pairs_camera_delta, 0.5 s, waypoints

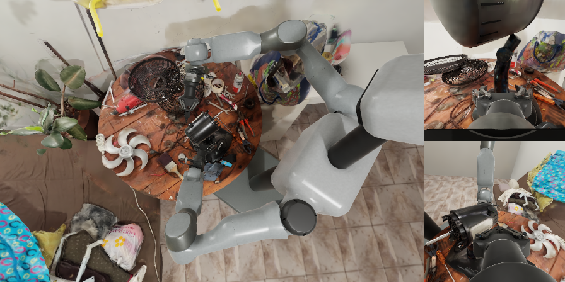R -119 -92 928, -17 87 46, -98 -13 -13, 0. L -29 -34 1121, 19 -76 62, 98 19 -6, 89. Camera 1190, 0 -27 -96

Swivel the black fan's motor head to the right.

R: position x=-2 y=-49 z=-35 rotation rx=+0.1 ry=+1.8 rz=+7.8 grip=+81 | L: position x=-10 y=+46 z=-58 rotation rx=+0.3 ry=+0.3 rz=+0.4 grip=-1
